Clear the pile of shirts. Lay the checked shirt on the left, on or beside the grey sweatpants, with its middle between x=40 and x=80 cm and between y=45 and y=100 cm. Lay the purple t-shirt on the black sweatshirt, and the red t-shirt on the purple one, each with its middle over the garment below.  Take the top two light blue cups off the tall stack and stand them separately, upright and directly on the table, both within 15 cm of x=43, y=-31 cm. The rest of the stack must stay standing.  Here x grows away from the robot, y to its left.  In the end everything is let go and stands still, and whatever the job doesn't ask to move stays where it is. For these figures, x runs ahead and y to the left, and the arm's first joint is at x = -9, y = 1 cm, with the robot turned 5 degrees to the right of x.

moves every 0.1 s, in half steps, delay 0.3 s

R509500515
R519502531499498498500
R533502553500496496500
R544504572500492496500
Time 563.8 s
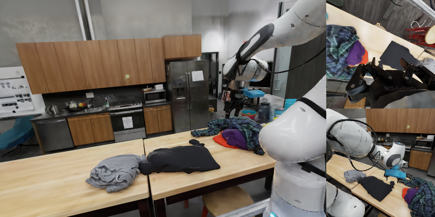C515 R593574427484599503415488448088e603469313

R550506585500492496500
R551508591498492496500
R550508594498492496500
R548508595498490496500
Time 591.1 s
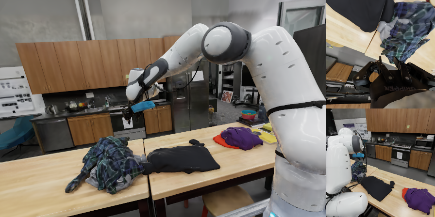C515 R448573448473593526423495436049e554484360

R595498500494520507500
R593498501495522509500
R591496502495522509500
R591496502495520509500
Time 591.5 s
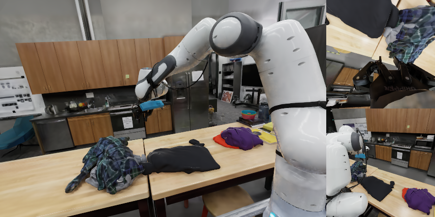C515 R462573451477594525416494446049e560479358

R591496502495520509500
R590496505495520509500
R590496505495520509500
R588496505495522509500
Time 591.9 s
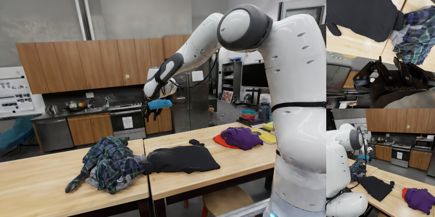C515 R477574454480595525411493456049e565476355

R587496506494522507500
R587496506496520506500
R586496504496520506500
R588496504494520507500
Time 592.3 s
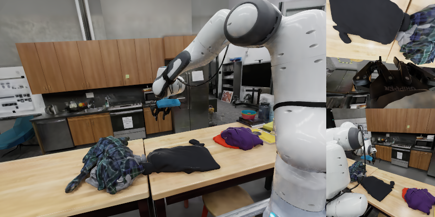C515 R491575457483595524406491467049e570474353

R588496504494522507500
R588496504494522507495
R588496504494520505495
R585496503494520505500
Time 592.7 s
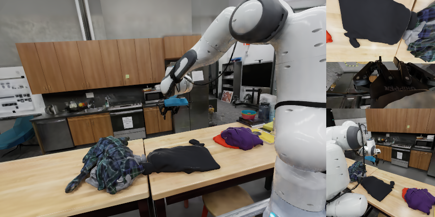C515 R505576460485596524403490478049e574473352

R585496503494520505500
R583496503494520505500
R583496503494520505500
R584494505494522505500
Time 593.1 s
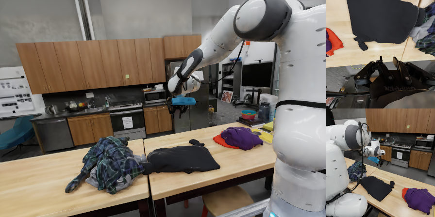C515 R520577463488597523401490490044e578472351

R582494506494522507500
R582494506494522507500
R582496506494520507500
R580496507494520505500
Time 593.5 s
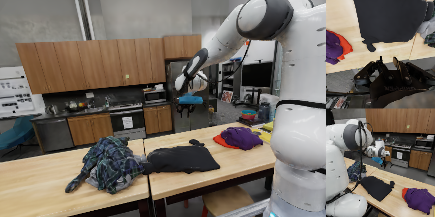C515 R534577466491597521400490502044e581471351

R581496509494520505500
R579496510494520505500
R578494512494520507500
R577494515496522506500
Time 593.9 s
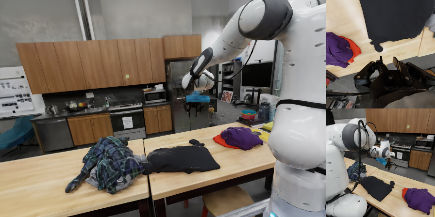C515 R549578469493598518401491513044e583471351

R576494518496522506500
R575494520495520504500
R575494525495520504500
R575496529495520504500
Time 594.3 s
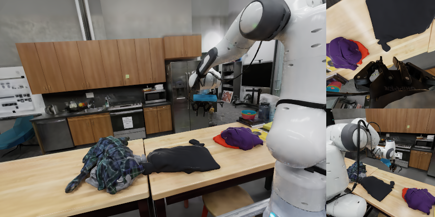C515 R563579470495599516404491525044e585471352

R577498533495522504500
R576502535495522504500
R577504537495522503500
R577506537495520503500
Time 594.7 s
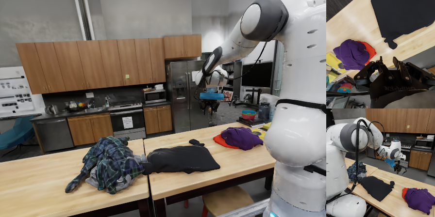C515 R577579472496599514407492536044e587471353

R578506539495520503500
R578506541495520504500
R578506541495522504500
R579506543495520503500
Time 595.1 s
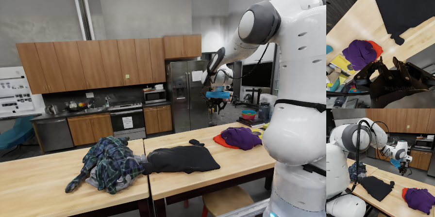C515 R591579475498599511412493547044e588472356

R579506543495520503500
R577506544495520503500
R577506544495520504500
R580508544495520504500
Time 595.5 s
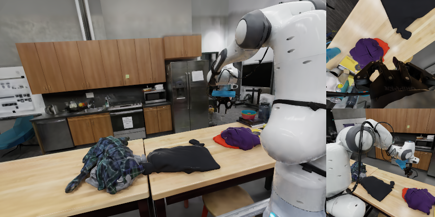C515 R605580478499600507418495557044e589475361

R580508544495522503500
R583508545496520502500
R576508546496520502500
R552508542497514503500
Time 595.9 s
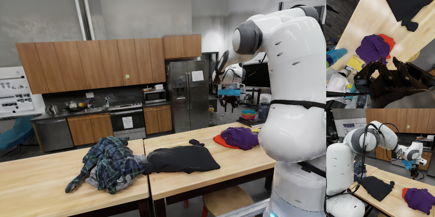C515 R619581480500600504425497566044e590478368

R544508539497512503500
R536508536500510504500
R534508535500510504500
R530506532500508504500
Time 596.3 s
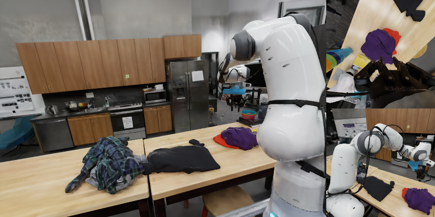C515 R629581483501600501431500572044e591481373

R521506530502506504500
R513504529
R510506526502504504500
R509504524500504504500
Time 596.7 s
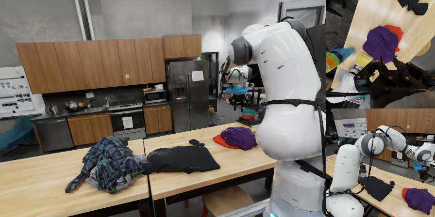C515 R636582485501600500435501576044e592484377

R512504525500504504500
R512506525503504505500
R512506525503504505500
R506506522
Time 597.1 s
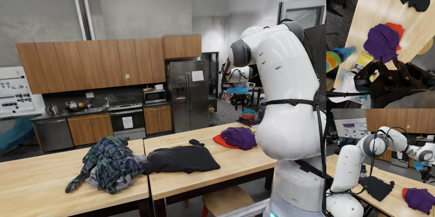C515 R639582486501600499437502578044e593485379

R499506522
R494506520
R491504519
R491504519
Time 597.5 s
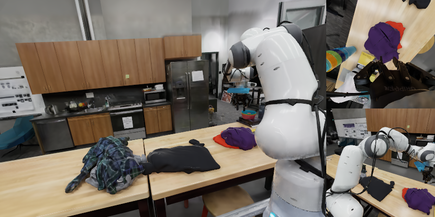C515 R641582486501600498439502579044e593486380

R491504519
R494504516
R496504511
R498504505
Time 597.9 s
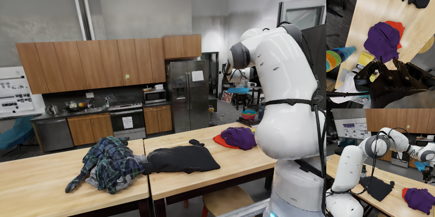C515 R640582488500600499439501579044e594487381

hold
hold
hold
hold
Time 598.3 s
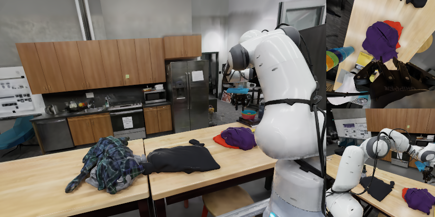C515 R640583489499600499440500580044e594488382

hold
hold
R499514498
R500530500
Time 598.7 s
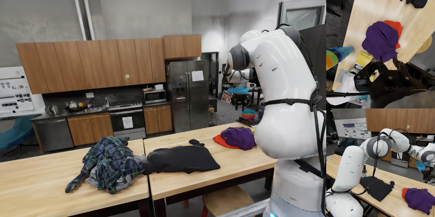C515 R640583489499600500439500579044e594488382

R501558502
R504584505
R507584506
R510592507
R509594509
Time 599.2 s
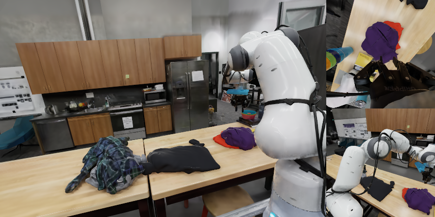C515 R640586489498600499438500579044e594489383

R509590509
R508588507505502496500
R508582507505502496500
R507560506505502496500
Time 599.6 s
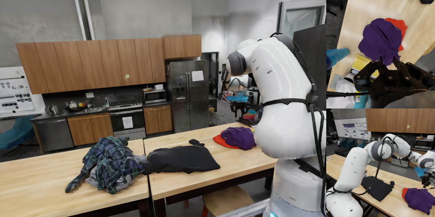C515 R640601490497600498438500579044e594494388

R507550506
R506542504
R506528504
R506528504
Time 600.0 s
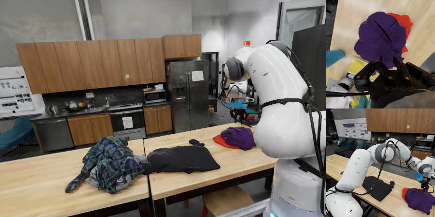C515 R640612490498600497439501579044e594499392

R506528504
R506528504
R506526504
R506524504
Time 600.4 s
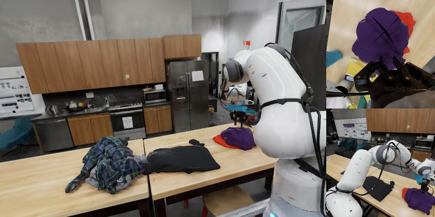C515 R640616490498600498439501579044e595501393

R506522504
R506522504
R506522504
R506518504
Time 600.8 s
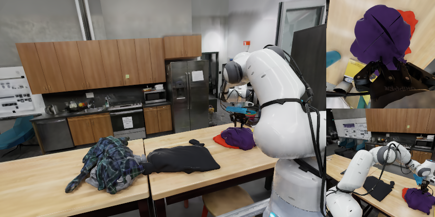C515 R640619490498600498439501579044e595502394

R508514503
R508514503505500496460
R508514503505500496460
R506514504505500496460
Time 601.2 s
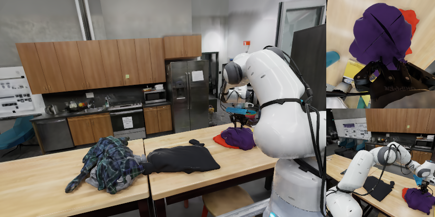C515 R640620490498600498439500580044e595503395

R503514503505498496470
R498514501504498498480
R496512495500500500489
R497508495500500500490
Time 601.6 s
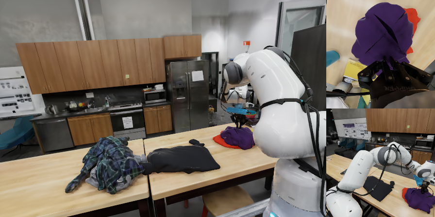C515 R641620491499600499439500579011e595503395

R497506495500500500490
R497506495500500500490
R497504495
R497504495
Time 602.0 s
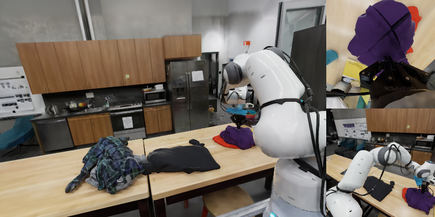C515 R641621491499600500439499579010e595503395

R497504495
R497504495
R497504495
R499504494
R499502494
R497502495
R497502495
R499502494
R499502494
R497502495
R497502495
R497502495
R497502495
R497502495
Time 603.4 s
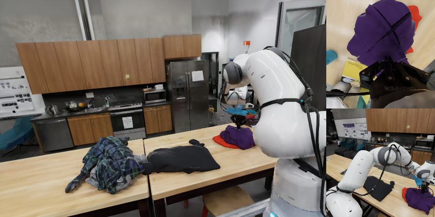C515 R641621491499600501439499579010e595502395

R497502495
R497486495
R497470495
R497446495
R497424495
R498388492
R499360489
R496332486
R492318484
R495352485495504498490
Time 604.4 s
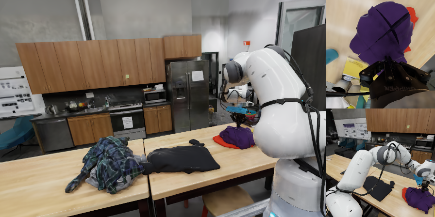C515 R641614492499600502439498579010e595499392

R484354479495504498490
R474354472494504496490
R460352466494506496490
R449348462496506495490
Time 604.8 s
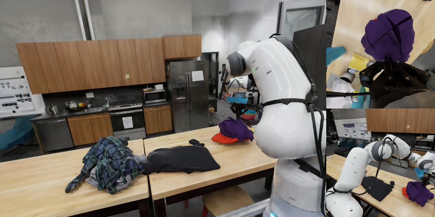C515 R639596492498600502437497578010e594492386

R456368461497506497490
R468390460497506497490
R489424461497506497490
R505448467497508497490
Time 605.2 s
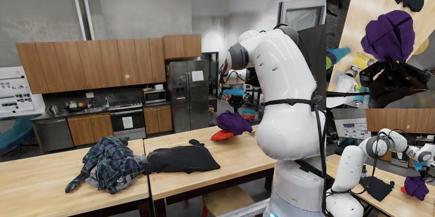C515 R631580490498600501437498577010e592487380

R512460473496508495490
R512464474496508495490
R511464477496506495490
R510462480496506495490
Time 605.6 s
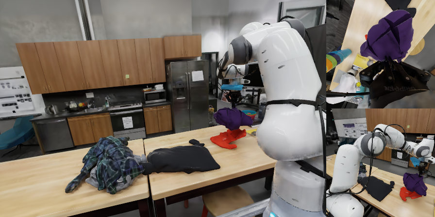C515 R628575488497600502437497577010e591483376

R508464483497506497490
R504472489
R502484495
R500496500
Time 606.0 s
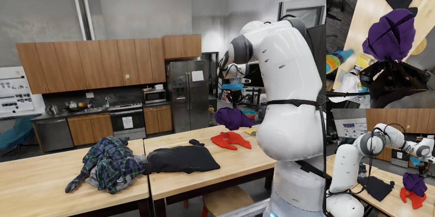C515 R629573486499600500438500579010e591482375

R501504502
R500508504
R502508504
R503508505
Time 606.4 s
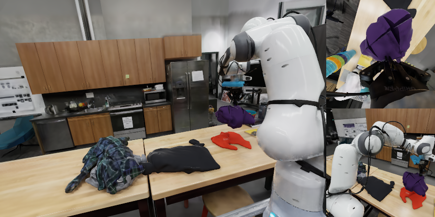C515 R629570485499600500439500580010e591481373

R503508505
R503506505
R503502505
R503500505
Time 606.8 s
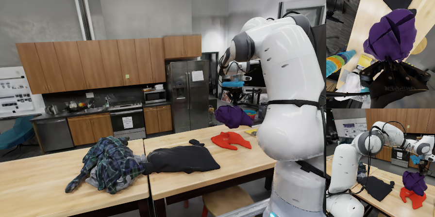C515 R629570485499600499439500580010e591481374

R503498505
R503496505
R503496505
R503498505
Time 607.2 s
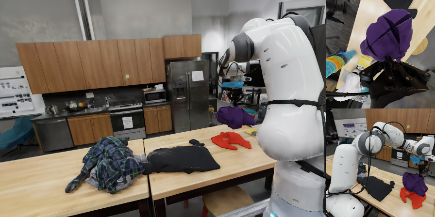C515 R629571485499600499439501580010e591481374

R502500504
R485500496
R466502489
R441502477
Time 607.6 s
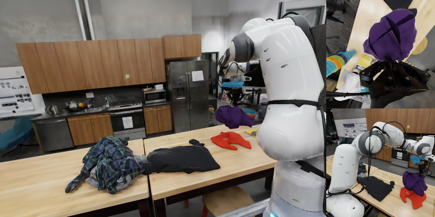C515 R629570485499600499439500579010e591481374

R420502466
R407500455
R402496446
R402494440
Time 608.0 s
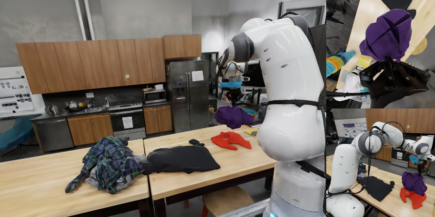C515 R624571485500600498439501580010e590481373

R403492437
R403494437
R403494437
R403496439
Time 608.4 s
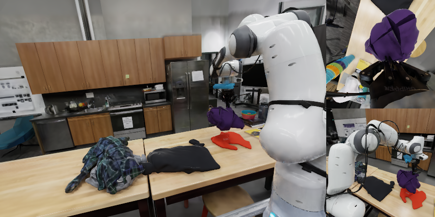C515 R611571481501600498439502580010e587478367

R405496438
R406496440
R406496440
R406496440
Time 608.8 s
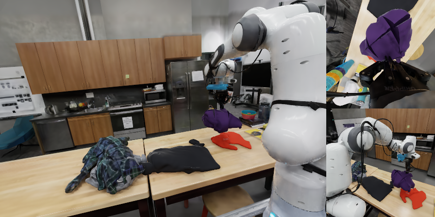C515 R597571475501600498439502580010e587474361

R409496441
R411496440
R411496442
R411496442
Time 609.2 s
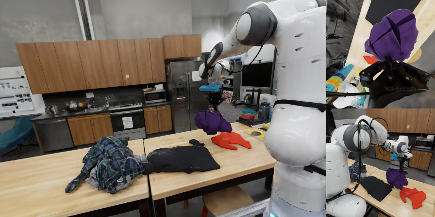C515 R583571470500600498439502580010e586472356

R411496442
R412496444
R414496443
R414496443
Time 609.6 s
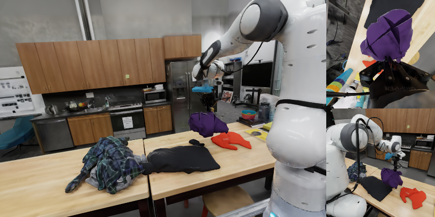C515 R570571464500600498439502580010e586471351

R415496445
R417496444
R418496446
R418496446
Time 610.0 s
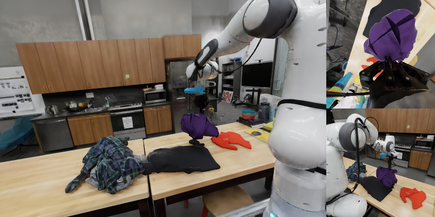C515 R556571459500600498439502579010e585470349

R418496446
R418496447
R418496447
R421506448
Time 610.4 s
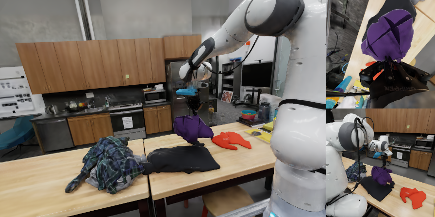C515 R543571453500600498439502579010e584470347

R424514449
R440542457
R456568467
R471580476
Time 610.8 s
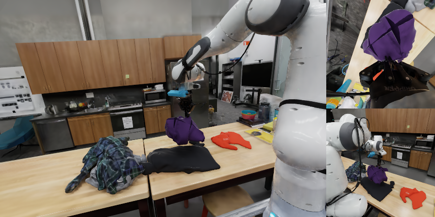C515 R529571447500600498439501579010e582470346

R486592484
R492598488
R495588489
R495584489
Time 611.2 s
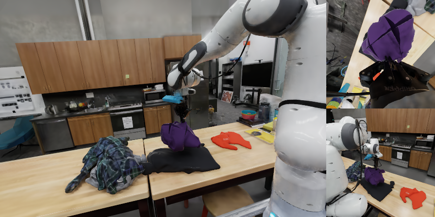C515 R524579444500600499439501579010e580470347

R494576487
R494554487
R494546487
R491540486
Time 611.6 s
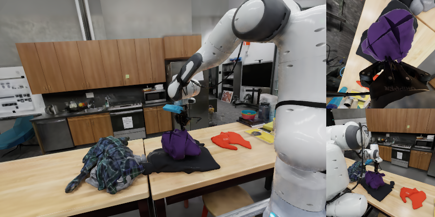C515 R524594444501600500439501579010e575473352

R493540485
R494540483
R496530482
R497528484
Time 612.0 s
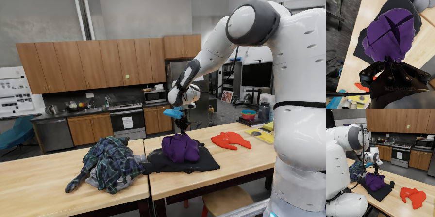C515 R524600445501600500439501579010e573474355

R497524484
R497526484
R498528481
R498532481
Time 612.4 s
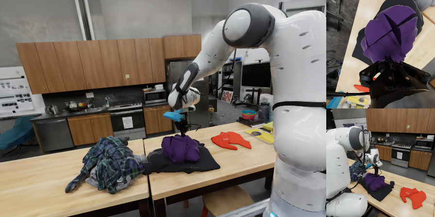C515 R523603445501600500439500579010e572475357

R500530480
R502528479
R503524479
R505522478496500502530
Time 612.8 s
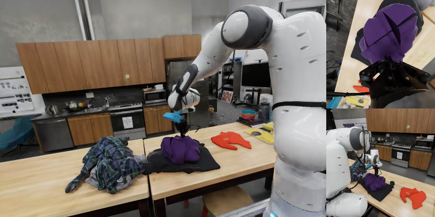C515 R523605445501600501439499579010e571475358

R505522478496500502530
R505522478496500502529
R502516481497500503519
R504510485498498501510
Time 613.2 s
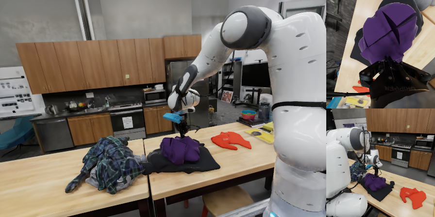C515 R523606445501600501439500580020e571476358

R506508489
R507506490
R506504493
R506502493
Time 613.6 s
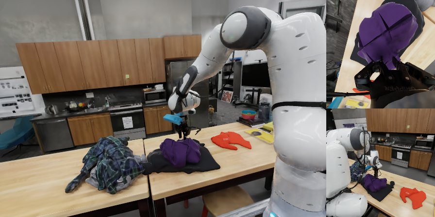C515 R522607443499600500440499580040e570476358

R505502496
R504500498
hold
hold
